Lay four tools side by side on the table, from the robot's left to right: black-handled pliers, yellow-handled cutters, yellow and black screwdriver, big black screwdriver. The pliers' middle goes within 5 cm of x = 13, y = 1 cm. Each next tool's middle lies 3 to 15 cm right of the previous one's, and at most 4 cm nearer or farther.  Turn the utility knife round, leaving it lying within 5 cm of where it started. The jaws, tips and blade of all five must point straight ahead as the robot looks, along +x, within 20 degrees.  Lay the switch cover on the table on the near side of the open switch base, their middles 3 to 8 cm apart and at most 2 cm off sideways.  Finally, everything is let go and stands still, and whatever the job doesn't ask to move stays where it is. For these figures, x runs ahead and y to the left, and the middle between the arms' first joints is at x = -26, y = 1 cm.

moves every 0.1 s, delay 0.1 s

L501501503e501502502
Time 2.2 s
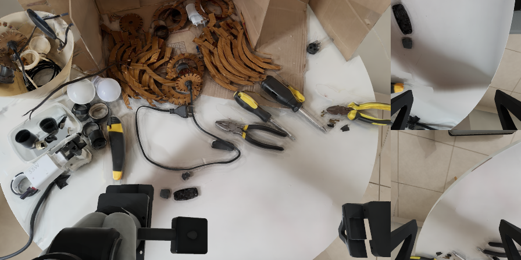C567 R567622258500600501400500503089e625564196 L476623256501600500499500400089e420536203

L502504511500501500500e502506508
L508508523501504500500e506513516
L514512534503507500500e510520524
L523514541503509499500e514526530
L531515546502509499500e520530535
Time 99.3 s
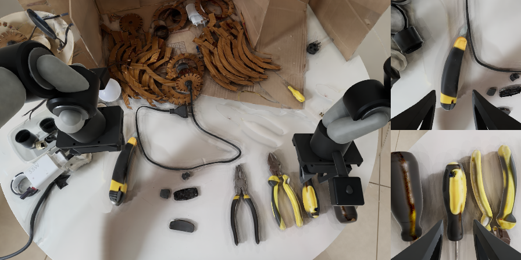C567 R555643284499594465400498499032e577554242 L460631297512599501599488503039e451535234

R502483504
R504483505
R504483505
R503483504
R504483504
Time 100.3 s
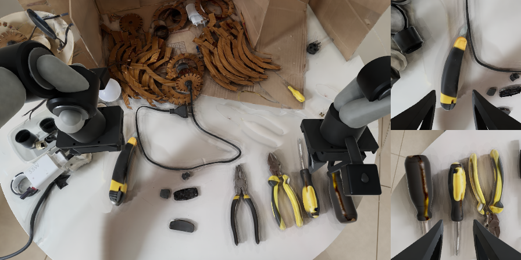C567 R556633286500594466400500499032e577546242 L460631297512599501599488503039e451535234

hold
hold
hold
hold
hold
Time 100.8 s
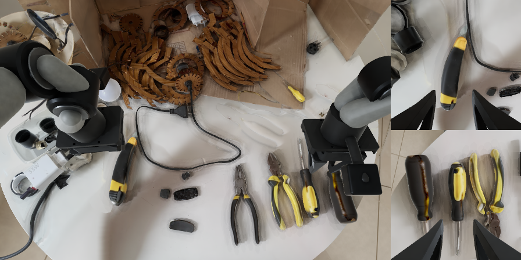C567 R556633285500594466400500499032e578546242 L460631297512599501599488503039e451535234

hold
hold
hold
hold
hold
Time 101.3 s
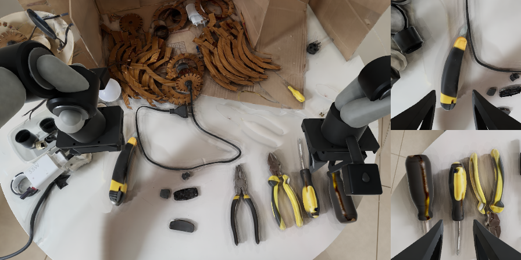C567 R556633286500594466400500499032e578546242 L460631297512599501599488503039e451535234

hold
hold
hold
hold
hold
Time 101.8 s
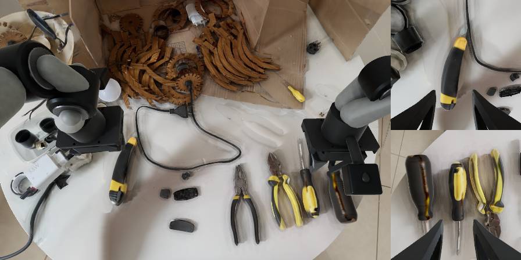C567 R556633286500594466400500499032e578546242 L460631297512599501599488503039e451535234

hold
hold
hold
hold
hold
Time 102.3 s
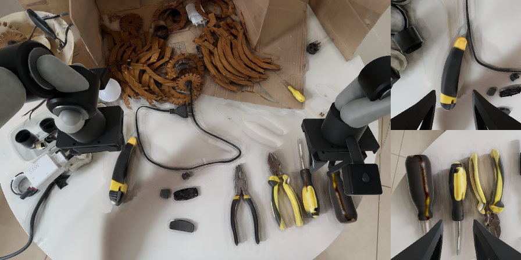C567 R556633286500594466400500499032e578546242 L460631297512599501599488503039e451535234

done
